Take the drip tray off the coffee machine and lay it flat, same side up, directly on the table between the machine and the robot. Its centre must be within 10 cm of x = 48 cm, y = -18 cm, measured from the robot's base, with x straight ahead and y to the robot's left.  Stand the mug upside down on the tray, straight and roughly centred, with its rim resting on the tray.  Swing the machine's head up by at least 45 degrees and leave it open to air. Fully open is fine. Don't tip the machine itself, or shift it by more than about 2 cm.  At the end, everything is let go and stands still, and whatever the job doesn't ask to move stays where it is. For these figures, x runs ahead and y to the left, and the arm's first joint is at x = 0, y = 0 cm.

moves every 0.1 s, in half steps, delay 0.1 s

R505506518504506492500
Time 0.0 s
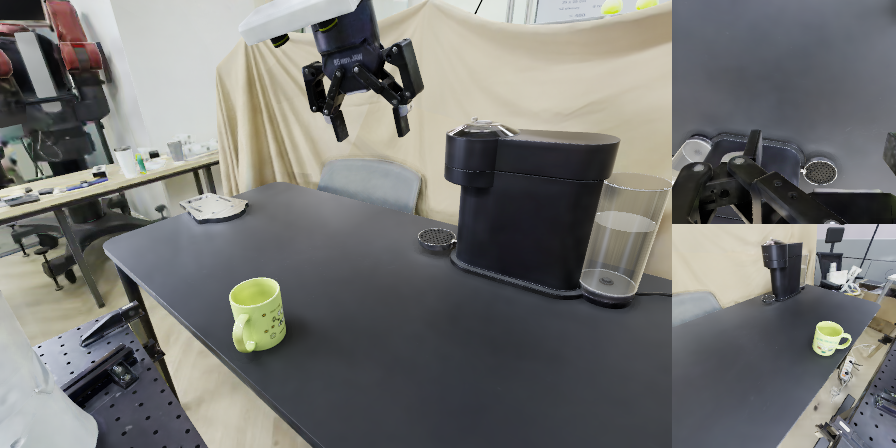C525 R508523366521597508419513558085e396428300

R511512536511514482500
R518520559515522473500
R519526571517528465500
R521530575520532461500
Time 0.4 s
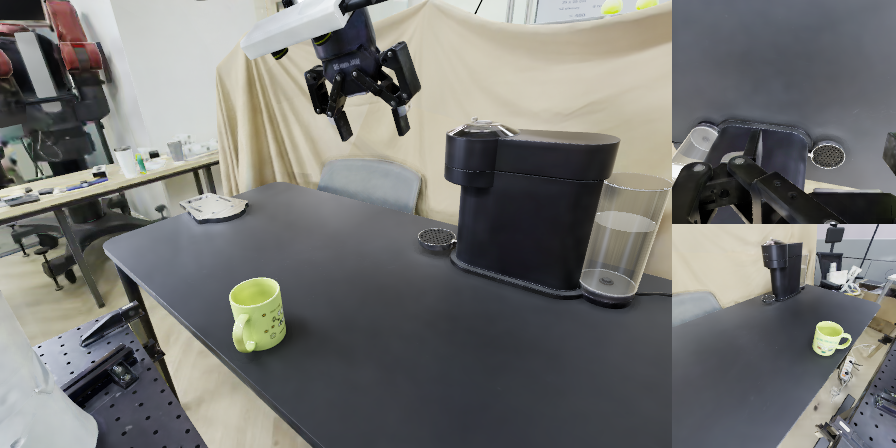C525 R510524372530595512424516563085e396428302

R523532575522532459500
R525532575524532461500
R527528567521530463500
R520524553519524475500
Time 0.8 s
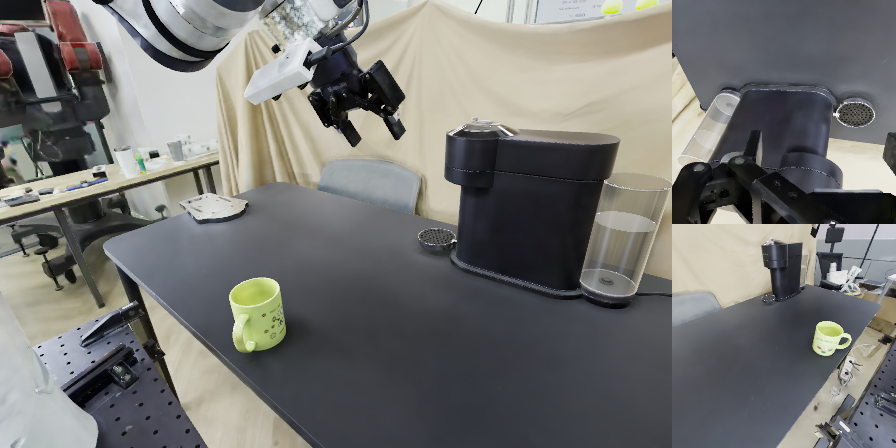C525 R513528384551585515439524576085e397427309

R520518547517522477500
R522510541515518481500
R526506547515518479500
R528502547517516481500
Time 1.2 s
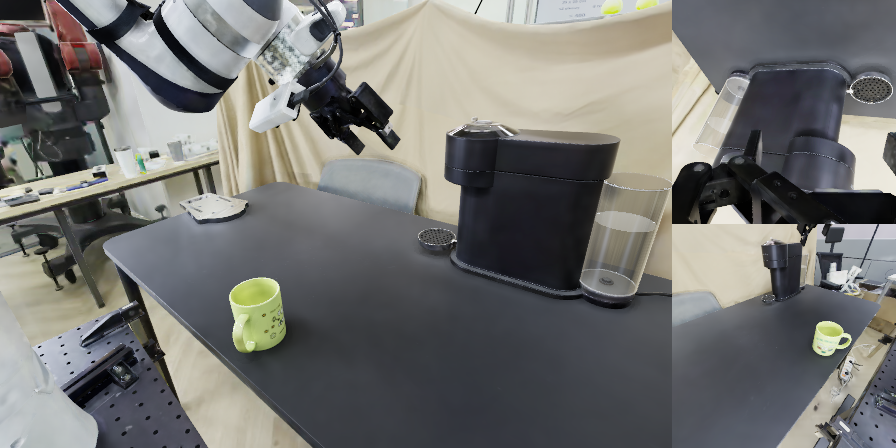C525 R514532391564576514451526584085e400428319

R530506555519518477500
R530502547517516481500
R536504559519522473500
R539506574521528467500
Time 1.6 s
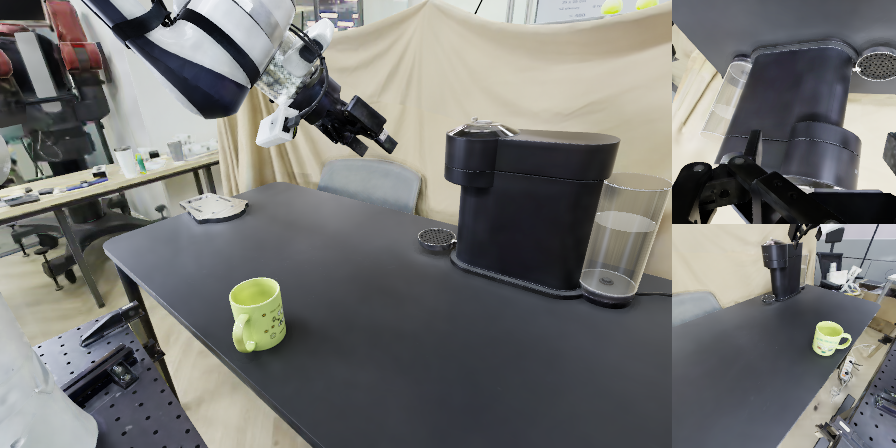C525 R516534397572568514461524589085e405428323

R541508588526530461500
R540512600528530461500
R538518604530530461500
R538522604530530461500
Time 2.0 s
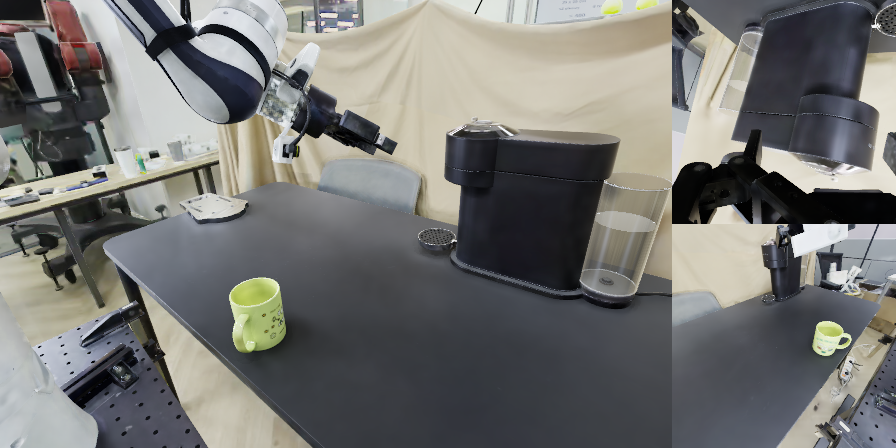C525 R519535406585552508478523595085e415430326

R538530604529530463500
R538536604529530463500
R538540602529530463500
R557542588525528469500
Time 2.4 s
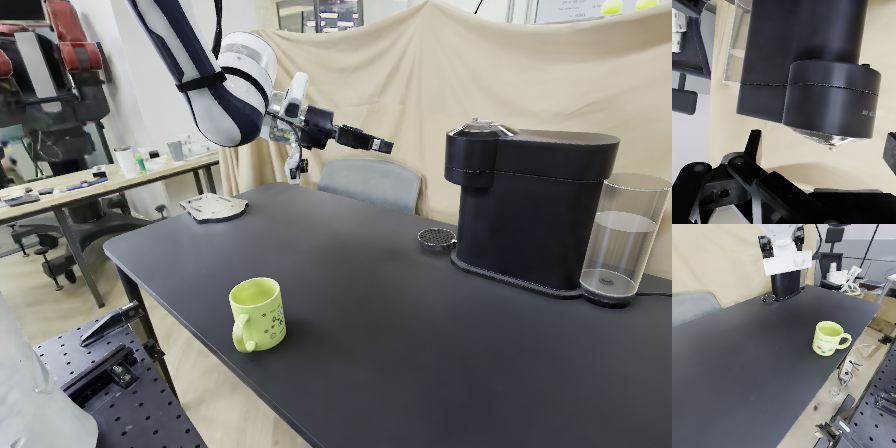C525 R523537420596529499498510599085e436439334

R577544573521526473500
R592534546515518483500
R595524526508512490500
R584514511504508494500
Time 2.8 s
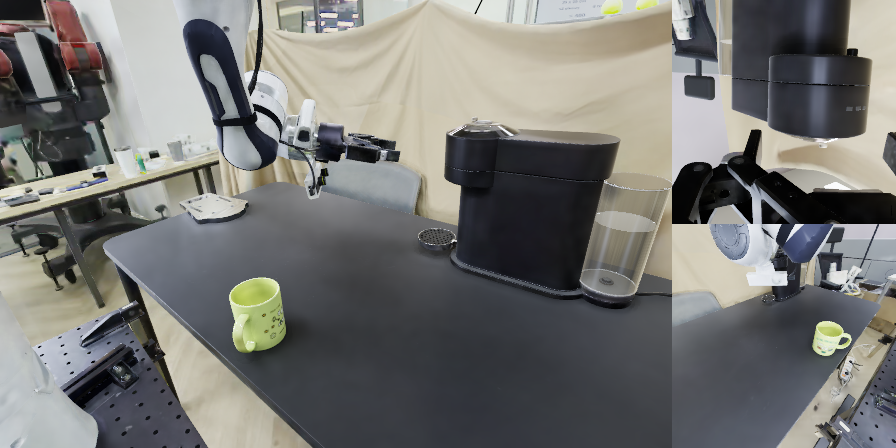C525 R530542428598520492507502600085e448450343

R560502506502506496500
R546498508
R538498509
R536500509
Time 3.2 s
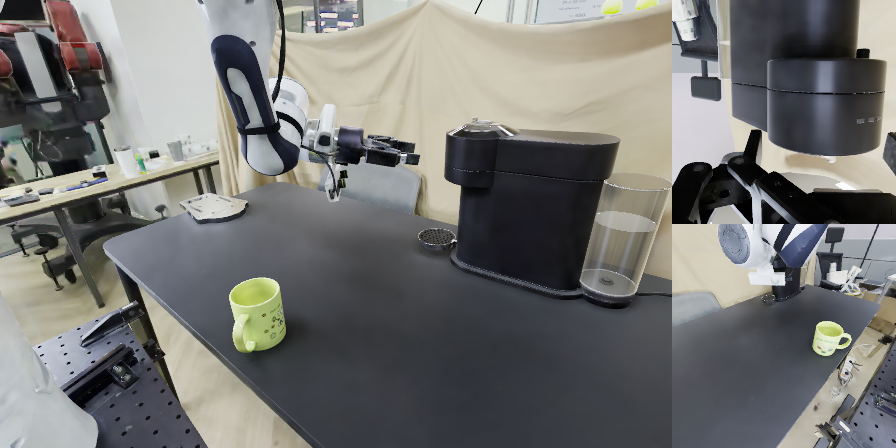C525 R539543427598518489511500599085e453455344

R534502507
R532504507
R532506509
R532506509
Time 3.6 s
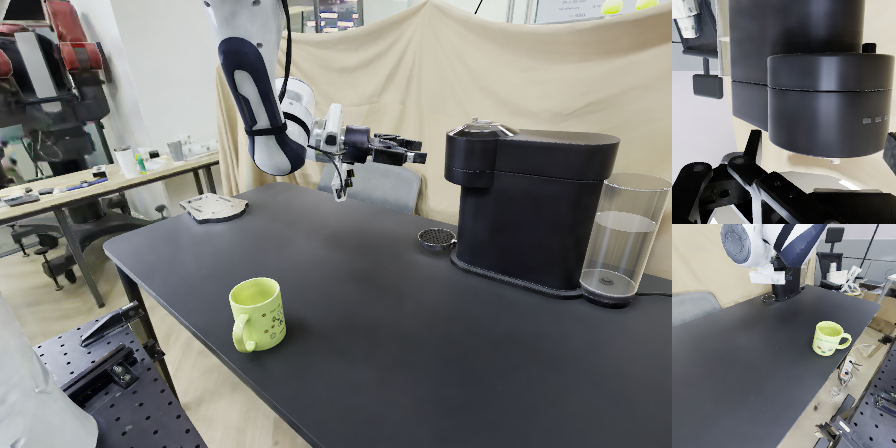C525 R542542427598517488512499599085e454455345

R532506509
R526506509
R520506511
R516506511
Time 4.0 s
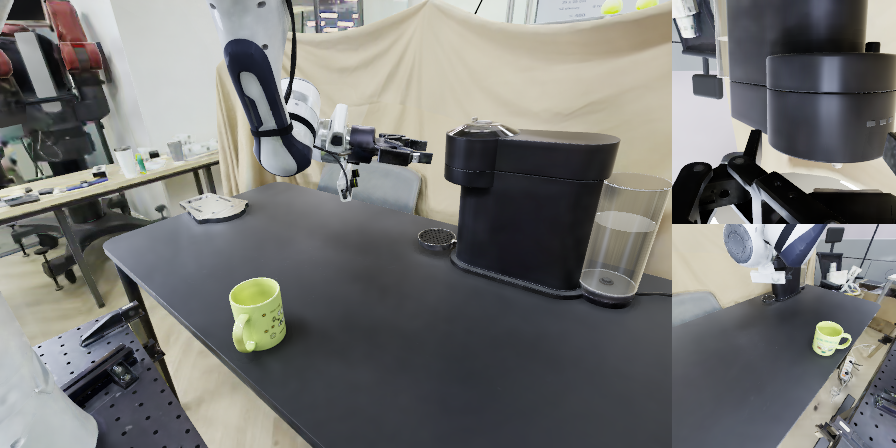C525 R545543427598517488512499599085e454456345

R514504511
R512504510
R512504510
R512504508
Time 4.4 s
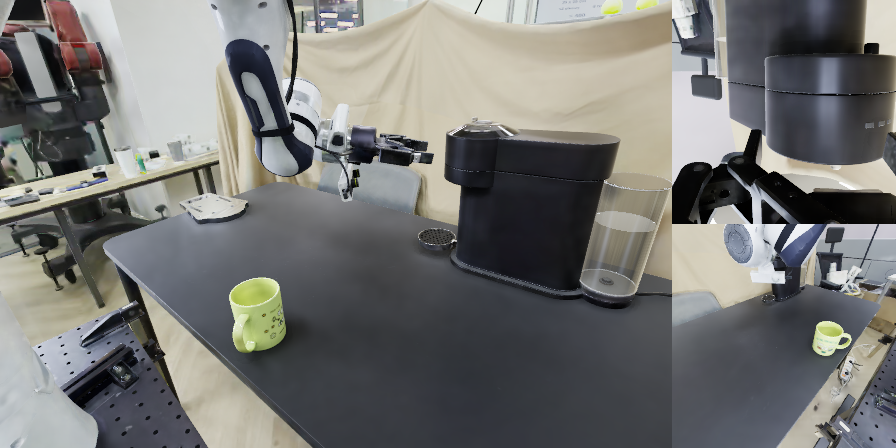C525 R545543427598517489511499599085e455456345

R508502506
R504502504
hold
hold
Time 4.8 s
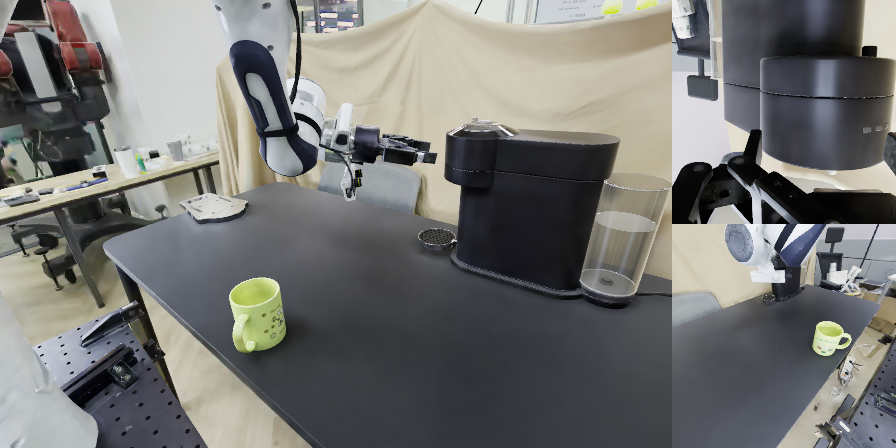C525 R547543428598518490510501599085e455457345

hold
hold
hold
hold
hold
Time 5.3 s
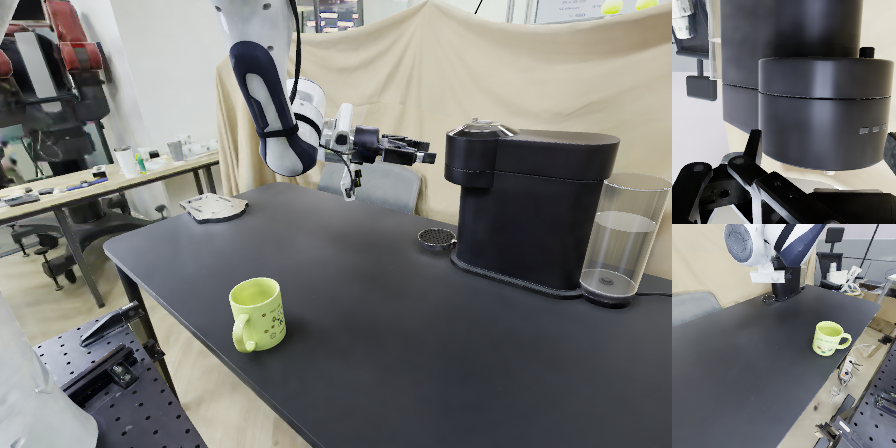C525 R547543428598518490510501599085e455457345

hold
R512496498
R524492501
R536490503
R542492508
R540498506
R536502503
